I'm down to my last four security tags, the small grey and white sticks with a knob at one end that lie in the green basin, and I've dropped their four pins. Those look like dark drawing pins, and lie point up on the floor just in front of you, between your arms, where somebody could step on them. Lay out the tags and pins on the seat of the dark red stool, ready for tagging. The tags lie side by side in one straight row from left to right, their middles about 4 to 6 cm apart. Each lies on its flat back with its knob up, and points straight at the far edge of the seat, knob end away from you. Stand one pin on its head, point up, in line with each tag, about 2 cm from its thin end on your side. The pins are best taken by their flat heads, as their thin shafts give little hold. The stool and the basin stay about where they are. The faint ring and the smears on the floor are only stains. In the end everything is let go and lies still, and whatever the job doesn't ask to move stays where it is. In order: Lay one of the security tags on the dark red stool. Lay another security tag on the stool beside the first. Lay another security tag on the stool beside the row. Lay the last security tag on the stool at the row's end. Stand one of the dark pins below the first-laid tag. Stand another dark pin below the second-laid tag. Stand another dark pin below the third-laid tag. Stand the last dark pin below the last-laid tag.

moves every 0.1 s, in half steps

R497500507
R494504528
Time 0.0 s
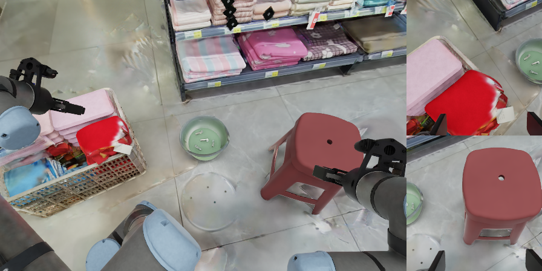C561 R590641299515586549596500471088 L396645356514588546596499472087

R487510560500496500500
R477518604
R464530646500492500500
R447546689500490500500
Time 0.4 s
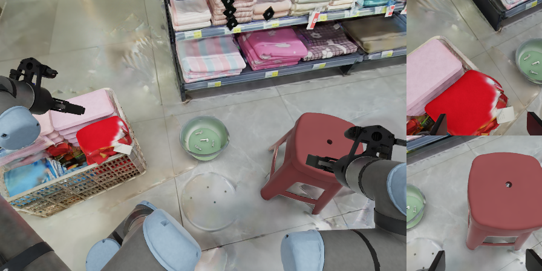C561 R587643309514586549596500473088 L396645356514588546596499472087

R431566723500486500500
R411592753500484500500
R425578700500488500500
R410602714500486500500
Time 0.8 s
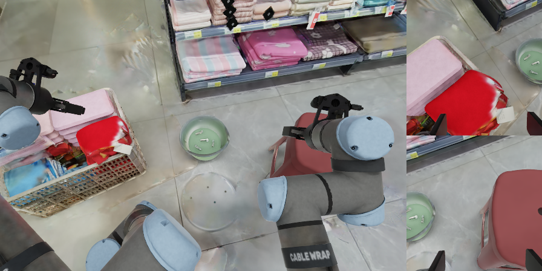C561 R579652336511586549598500478088 L396645356514588546596499472087

R394630724500486500500
R410610679500488500500
R390644698500486500500
R369678707500486500500
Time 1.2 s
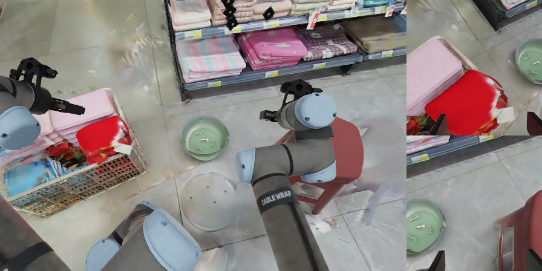C561 R567666360508586550599500484088 L396645356514588546596499472087

R390648665500488500500
R368686674500486500500
R401642623500490500500
R379684633500488500500
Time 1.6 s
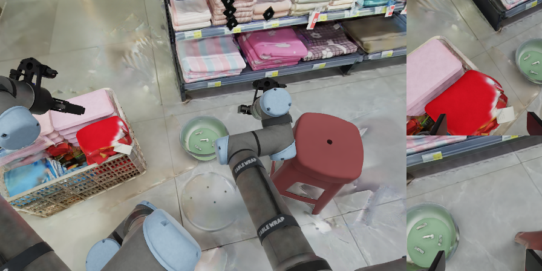C561 R553686380506586550599500489088 L396645356514588546596499472087

R358724633500486500500
R381688608500488500500
R364726603500486500500
R399670570500490500500
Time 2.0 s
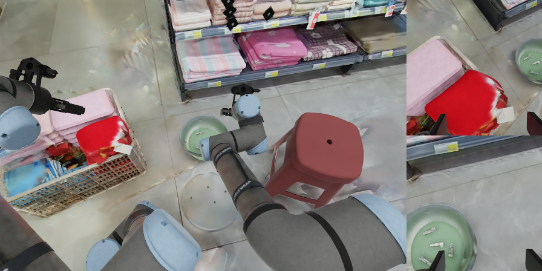C561 R538710395503587550600500494088 L396645356514588546596499472087

R384704568500488500500
R374736558500486500500
R397694542500490500500
R390718532500488500500
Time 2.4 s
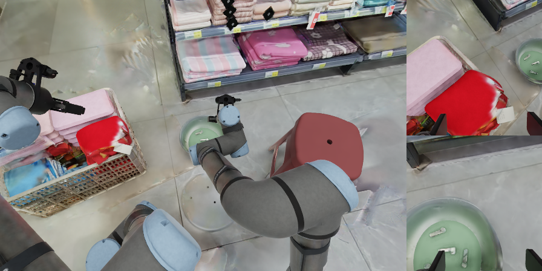C561 R524735402500587550600500499088 L396645356514588546596499472087

R391728519500488500500
R414680512500490500500
R416688501500490500500
R422682491500490500500
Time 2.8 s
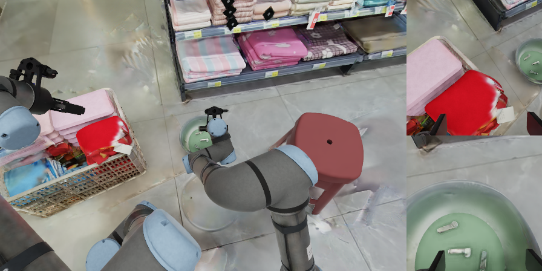C561 R513758404498587550600500504088 L396645356514588546596499472087

R427678484500492500500
R438658481500492500500
R453622482
R471580488
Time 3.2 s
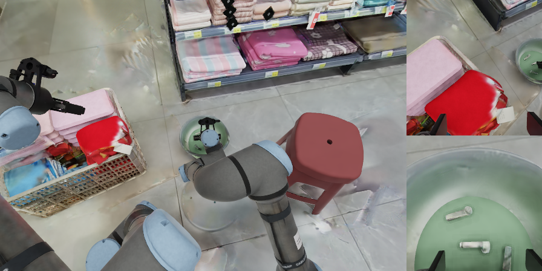C561 R505777402496587550600500507088 L396645356514588546596499472087

R482548492
R491526496
R496512499
R498506499
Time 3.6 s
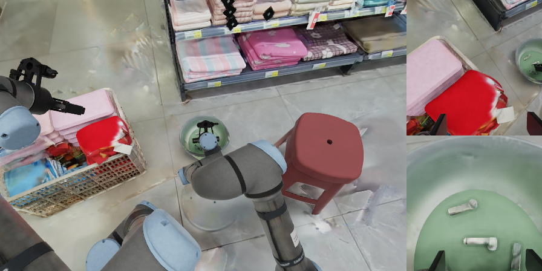C561 R504781401496587550600500508088 L396645356514588546596499472087

R498504500
hold
hold
hold
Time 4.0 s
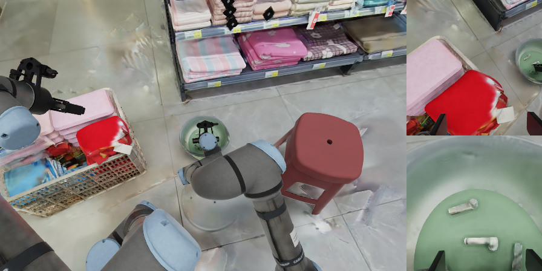C561 R504782401496587550600500508088 L396645356514588546596499472087

hold
hold
R499506502500500500483
R499512502500498500483
R499518504500498500483
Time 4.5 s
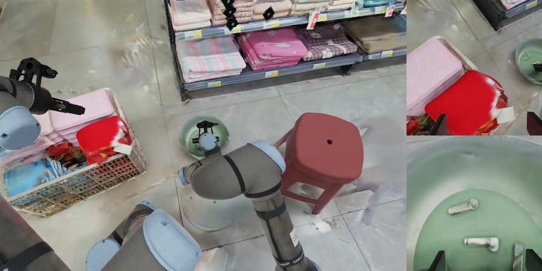C561 R504782401496587550600500508082 L396645356514588546596499472087

R497520505
R497520505500498500483
R499520506500498500488
R499518506500498500488
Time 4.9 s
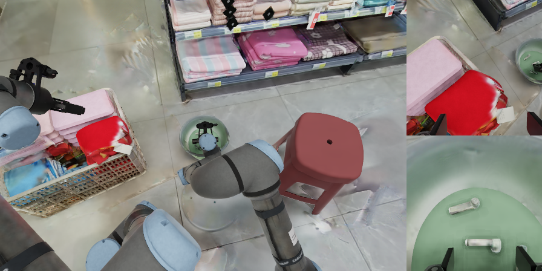C561 R503785402496587550600500509067 L396645356514588546596499472087

R501514504500498500488
R501514506
R501512506
R501512506
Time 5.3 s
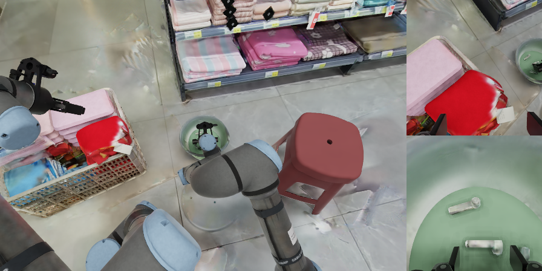C561 R503786402496587550600500509059 L396645356514588546596499472087

R501510506
R501510506
R501510506
R501508504
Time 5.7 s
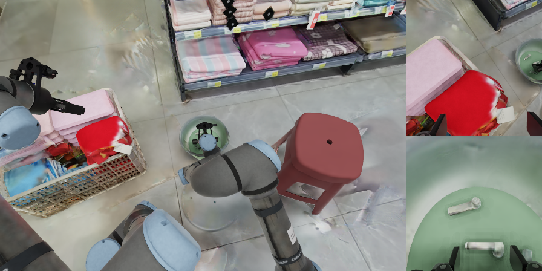C561 R503788403496587550600500509059 L396645356514588546596499472087

R501508504
R501506504
R501506504
R503506503
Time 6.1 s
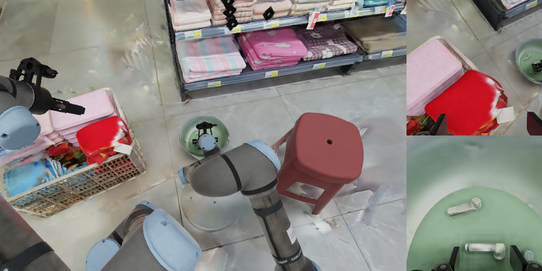C561 R503788404495586550600500509059 L396645356514588546596499472087

R503508503
R503508503
R501508504
R501508504
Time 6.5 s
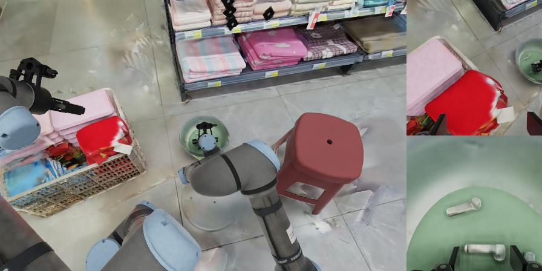C561 R503789404496587550600500509059 L396645356514588546596499472087

R501508504
R501506504
R502504501
hold
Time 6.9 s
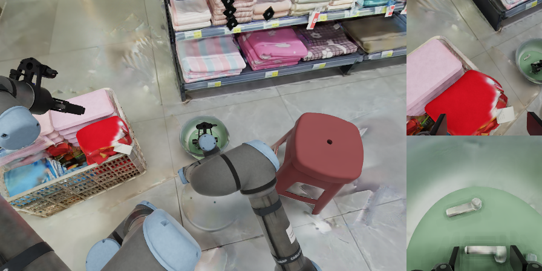C561 R503790404495586550600500509059 L396645356514588546596499472087

hold
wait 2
R502500500500500500460
R500500500500500500460
R500500500500500500460
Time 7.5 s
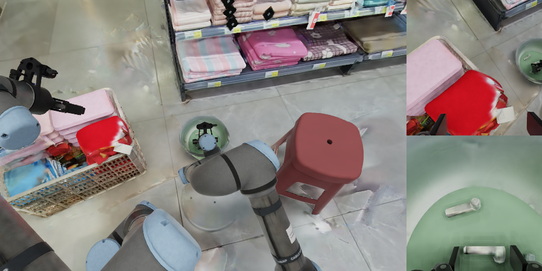C561 R503790404495586550600500509053 L396645356514588546596499472087

hold
R500500500500500500460
R500500500500500500460
R500500500500500500460
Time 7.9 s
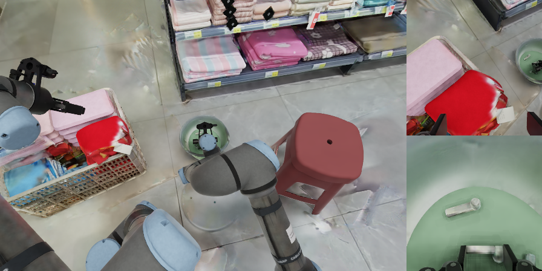C561 R503790404495586550600500509044 L396645356514588546596499472087

R500484492500500500460
R502468483
R501434479
R499400480
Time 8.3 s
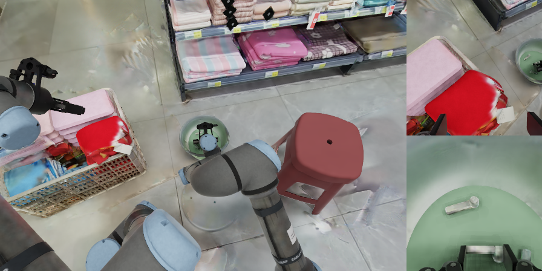C561 R504787403495587550600500510044 L396645356514588546596499472087

R501366485
R502342491
R525334486497496497490
R548332479494494491490
